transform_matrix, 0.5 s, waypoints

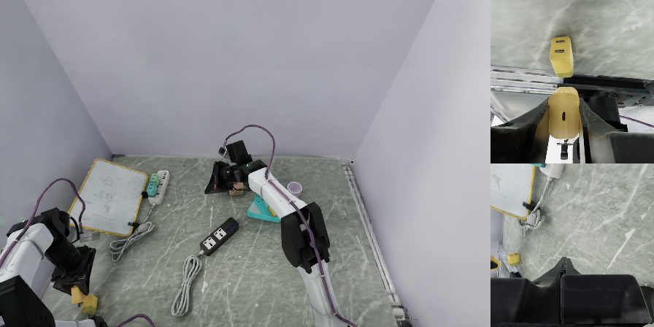R 453 70 151, 24 77 -59, 34 -64 -69, 0. L 130 397 103, -14 -3 -99, 15 -99 1, 28. Camera -61 -64 864, 67 0 -74, 1 -100 1
right matrix: 0.908 0.342 0.243 0.453 0.035 -0.639 0.769 0.070 0.418 -0.689 -0.592 0.151; gripper: 0.000
left matrix: 0.979 0.148 -0.141 0.130 0.144 -0.989 -0.035 0.397 -0.145 0.014 -0.989 0.103; gripper: 0.028

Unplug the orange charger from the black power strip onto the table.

right matrix: 0.922 0.317 0.222 0.450 0.040 -0.648 0.760 0.068 0.385 -0.692 -0.611 0.145
left matrix: 0.947 0.140 -0.288 0.095 0.151 -0.989 0.013 0.465 -0.282 -0.056 -0.958 0.042; gripper: 0.000
